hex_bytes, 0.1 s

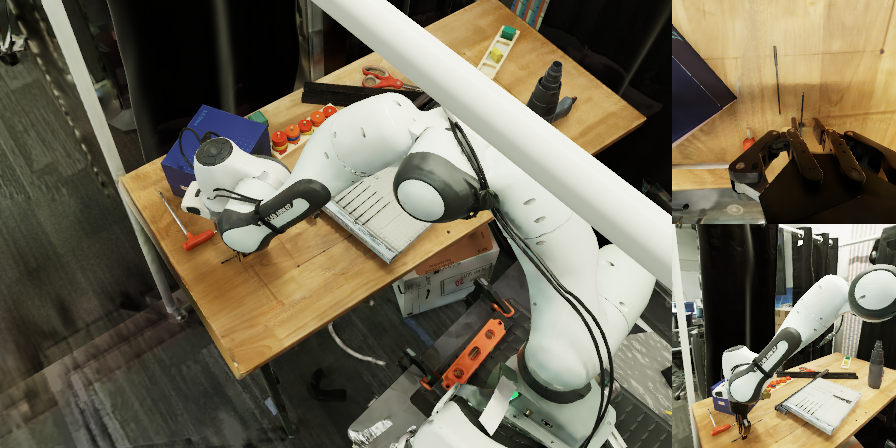R -222 1216 706, 2 100 0, 52 -1 -85, 22. Camera 1234, -1 84 54, 100 1 0

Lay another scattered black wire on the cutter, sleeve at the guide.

803801812800800800BB9
